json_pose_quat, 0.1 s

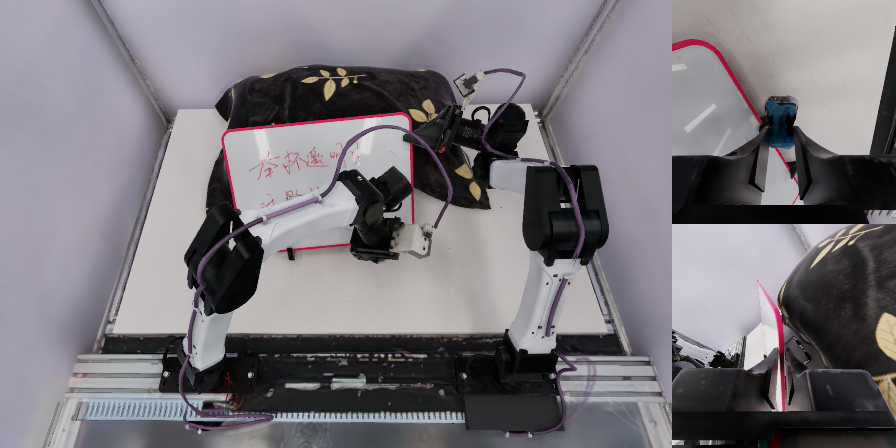R 472 -123 215, 32 95 7, 75 -20 -64, 9. L 252 -32 84, -3 -28 -96, -97 24 -4, 27. Camera -111 13 855, 49 3 -87, 1 -100 -3
{"right": {"position": [0.472, -0.123, 0.215], "rotation": [0.604, -0.654, -0.187, -0.415], "gripper": 0.009}, "left": {"position": [0.252, -0.032, 0.084], "rotation": [0.101, 0.607, -0.781, 0.102], "gripper": 0.027}}

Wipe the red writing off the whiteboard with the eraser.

{"right": {"gripper": 0.002}, "left": {"position": [0.283, 0.010, 0.118], "rotation": [0.080, 0.713, -0.659, 0.227], "gripper": 0.020}}
